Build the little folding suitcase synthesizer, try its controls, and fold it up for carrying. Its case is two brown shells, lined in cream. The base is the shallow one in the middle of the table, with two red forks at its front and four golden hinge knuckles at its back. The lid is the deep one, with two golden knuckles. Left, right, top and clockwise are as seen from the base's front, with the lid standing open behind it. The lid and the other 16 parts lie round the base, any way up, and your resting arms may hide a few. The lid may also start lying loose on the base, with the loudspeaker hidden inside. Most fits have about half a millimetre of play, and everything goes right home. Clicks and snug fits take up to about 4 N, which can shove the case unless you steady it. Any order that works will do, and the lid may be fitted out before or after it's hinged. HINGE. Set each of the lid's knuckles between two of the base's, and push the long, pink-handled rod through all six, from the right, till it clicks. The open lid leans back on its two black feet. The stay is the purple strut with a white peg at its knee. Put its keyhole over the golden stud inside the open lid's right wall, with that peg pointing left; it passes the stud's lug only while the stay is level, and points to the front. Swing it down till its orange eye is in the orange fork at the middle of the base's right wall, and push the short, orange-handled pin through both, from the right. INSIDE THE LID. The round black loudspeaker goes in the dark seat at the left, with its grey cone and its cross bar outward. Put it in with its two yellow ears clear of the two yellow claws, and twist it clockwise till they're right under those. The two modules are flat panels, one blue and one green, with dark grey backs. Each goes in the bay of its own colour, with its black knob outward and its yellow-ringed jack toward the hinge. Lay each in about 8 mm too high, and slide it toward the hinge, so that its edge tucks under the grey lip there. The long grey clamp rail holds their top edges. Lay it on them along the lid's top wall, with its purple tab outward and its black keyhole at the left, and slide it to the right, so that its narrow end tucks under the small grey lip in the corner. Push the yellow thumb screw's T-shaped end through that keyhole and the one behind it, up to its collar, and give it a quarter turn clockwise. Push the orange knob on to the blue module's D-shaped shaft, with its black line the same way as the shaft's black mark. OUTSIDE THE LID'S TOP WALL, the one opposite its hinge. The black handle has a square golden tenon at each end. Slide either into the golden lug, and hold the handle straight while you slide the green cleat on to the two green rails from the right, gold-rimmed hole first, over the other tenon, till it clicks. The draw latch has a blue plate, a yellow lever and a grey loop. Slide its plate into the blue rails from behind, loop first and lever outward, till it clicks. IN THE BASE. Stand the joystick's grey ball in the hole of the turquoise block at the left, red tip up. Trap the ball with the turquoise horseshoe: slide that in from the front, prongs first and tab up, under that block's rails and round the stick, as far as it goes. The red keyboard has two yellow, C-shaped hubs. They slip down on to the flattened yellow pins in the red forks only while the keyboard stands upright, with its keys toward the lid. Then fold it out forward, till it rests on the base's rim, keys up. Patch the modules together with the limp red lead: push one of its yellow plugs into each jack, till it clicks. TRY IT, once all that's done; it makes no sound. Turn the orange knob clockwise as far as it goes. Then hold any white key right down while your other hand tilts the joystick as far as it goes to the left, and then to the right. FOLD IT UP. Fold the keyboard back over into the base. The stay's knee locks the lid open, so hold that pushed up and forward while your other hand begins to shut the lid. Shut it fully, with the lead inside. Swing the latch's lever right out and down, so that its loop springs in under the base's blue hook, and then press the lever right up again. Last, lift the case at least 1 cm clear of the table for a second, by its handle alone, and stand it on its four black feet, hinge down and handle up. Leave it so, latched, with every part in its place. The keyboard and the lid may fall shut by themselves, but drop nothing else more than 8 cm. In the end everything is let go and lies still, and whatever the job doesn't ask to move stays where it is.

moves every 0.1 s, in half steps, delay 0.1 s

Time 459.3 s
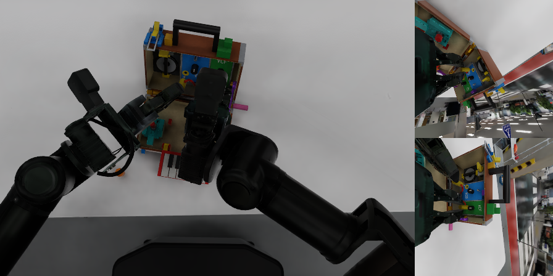C580 R509696314517570569598498478014e567641220 L488694311556558559556421525015e406646202

hold
hold
hold
hold
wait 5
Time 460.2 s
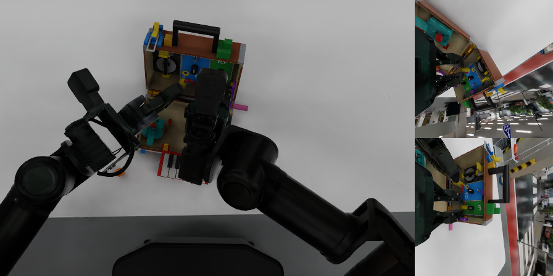C580 R509696314517570570598498479014e567641220 L488694311556558559556421525015e406646202

hold
R500500500500500500514
R500500500500500500509
R498500500500500500506
R494498501
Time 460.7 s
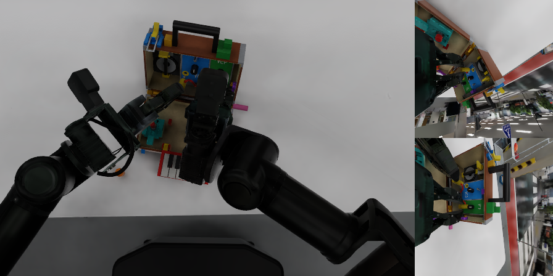C580 R510696314517570569598498478022e567641220 L488694311556558559556421525015e406646202

R496498501
R496500501
R496500501
R492478480
R488456459
R488466467
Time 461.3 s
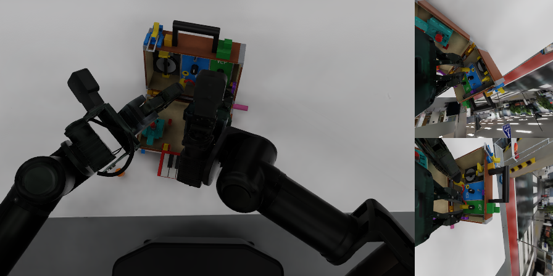C580 R508692310518570569597497478022e569642219 L488694311556558559556421525015e406646202

R496478471505488503500
R502480460509480504500
R506492460513472505492
R506504469513466505492
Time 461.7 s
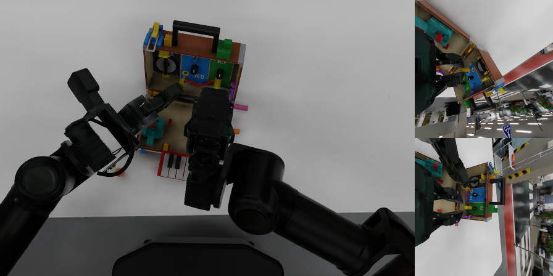C580 R507688305508566574599501488021e576642215 L488694311556558559556421525015e406646202

R516514473514466503490
R513512474514468503494
R514514472514468503494
R514512472514468503500
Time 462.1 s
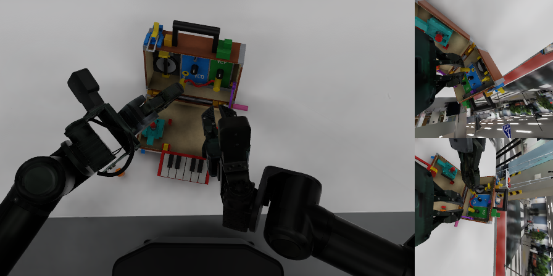C580 R508689300487558581599504513011e592639208 L488694311556558559556421525015e406646202

R516514471512468502500
R516514473514468503500
R518514473514468503494e545478458
R516518471512468502495e538480461
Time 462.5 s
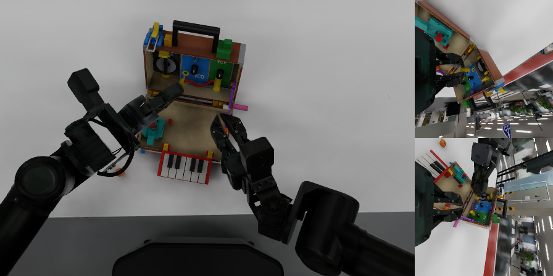C580 R510691295465548580592504538004e603633201 L488694311556558559556421525015e406646202

R521516476512470502500
R521516478514470503500
R521520476514468503500
R521522476512468502500
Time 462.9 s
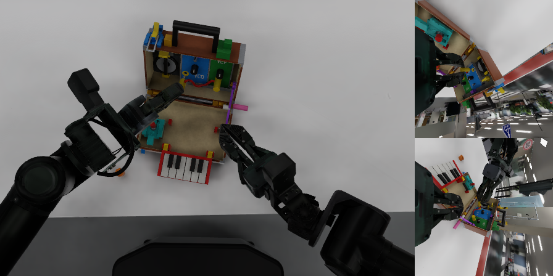C580 R511693289441536572578502563000e609630195 L488694311556558559556421525015e406646202

R521536486508480502500
R516544493504492499500
R505542493500496500500
R501530496
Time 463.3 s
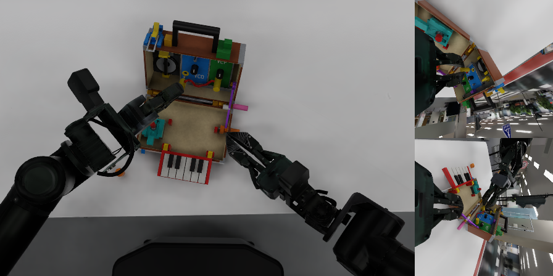C580 R514699287434533567571500570000e609631193 L488694311556558559556421525015e406646202

R502526500
R500522498
R500518498
R500516498
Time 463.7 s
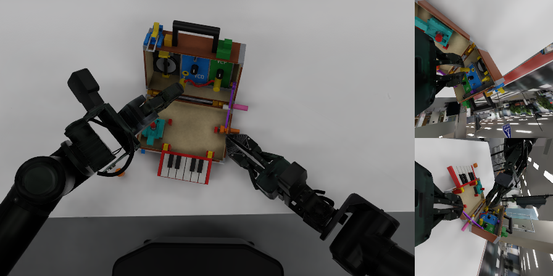C580 R514703287434533567571500570000e607633193 L488694311556558559556421525015e406646202

R500518498
R503524496
R503528495
R505526493
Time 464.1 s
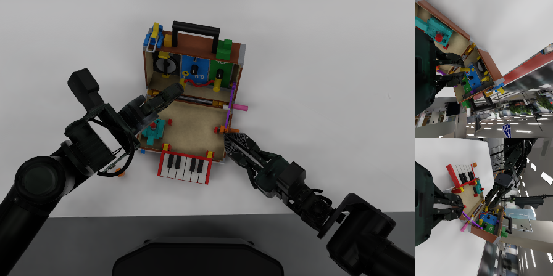C580 R513703288433531568571500571000e606634194 L488694311556558559556421525015e406646202

R508524491
R510524492497500495500
R508524491497500495500
R508524491495500495500
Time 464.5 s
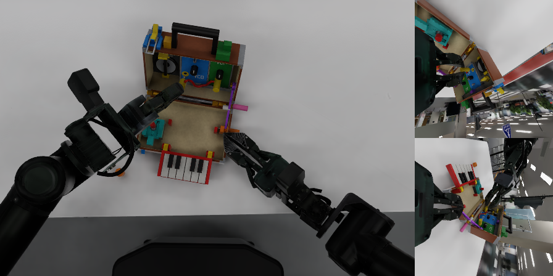C580 R513704288433530568571499571000e605635194 L488694311556558559556421525015e406646202

R510524492495500495500
R508524489495500495500e500504490
R508524489495500495500e498506489
R510524492
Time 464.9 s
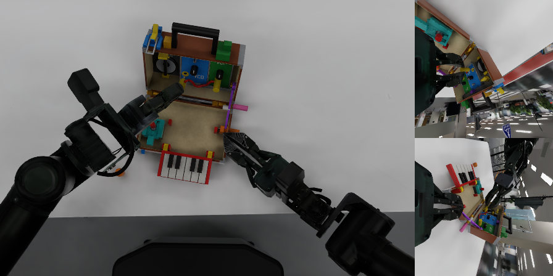C580 R513704288433530567570499571000e605635193 L488694311556558559556421525015e406646202

R510524490
R510524490
R508524489
R508524489
R510524490
R510524492 L504502503500494498490
R508524489 L505504507501490496490
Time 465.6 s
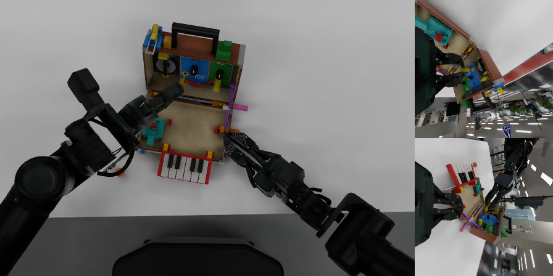C580 R513704288433531567570499571000e605635193 L488694312555558560556421525015e406646202

R508524489 L510502502498494498490
R510524490 L506500499
R510524490 L504496501
R508524489 L502496502
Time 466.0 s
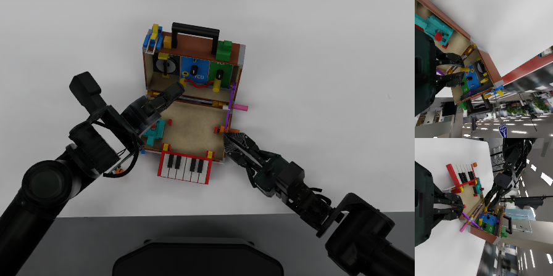C580 R513704288433531567570499571000e605635193 L488695312553558561555421528015e407647201

R508524489 L502496500
R510524492 L502496500
R510524492
R508524489
R508524489
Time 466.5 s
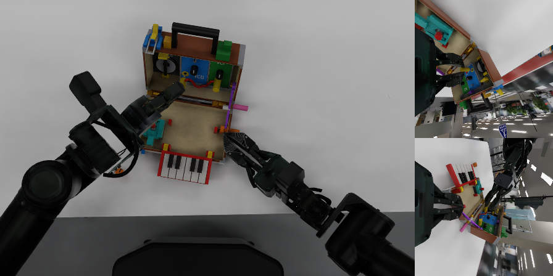C580 R513704288433531567570499571000e605635193 L488695312553558561554421528015e407647201

R510524490
R510524490 L502500500
R508524489 L504498501
R508524489 L504500503
R510524492 L501500504
R510524492 L501502506
R508524489 L501504506
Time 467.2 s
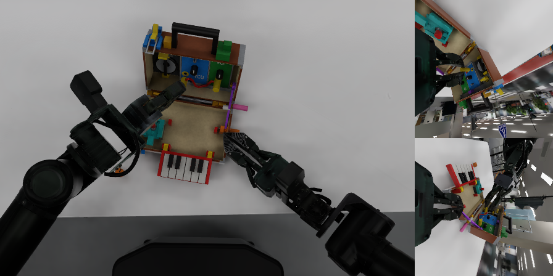C580 R513704288433531567570499571000e605635193 L489695312553558561554421528015e408647202

R508524489 L501502504
R510524490 L501502504
R510524490 L501502504
R508524491 L502502502
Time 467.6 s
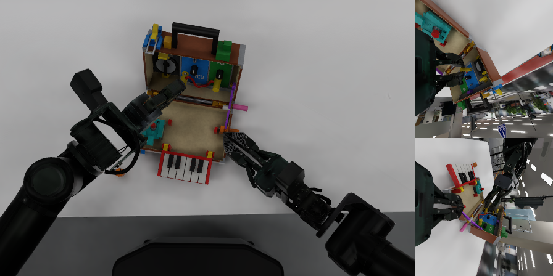C580 R513704288433531567570499571000e605635193 L489695313553558562554421528015e408647202

R508524489
R510524490
R510524492
R508524489
R508524489
R510524492
R510524492
R508524489
R508524489
R510524490 L502502502
R510524492
R508524491
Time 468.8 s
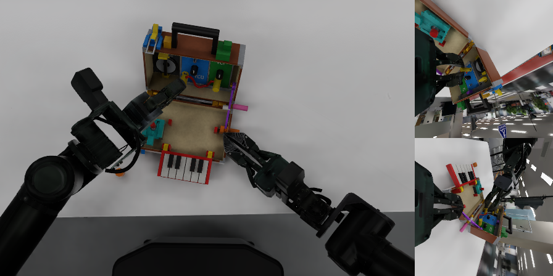C580 R513704288433531567570499571000e605635193 L489695314553558561554421528015e408647203

R508524489
R510524490 L503504507
R510524490 L502504509
R508524489 L501502506
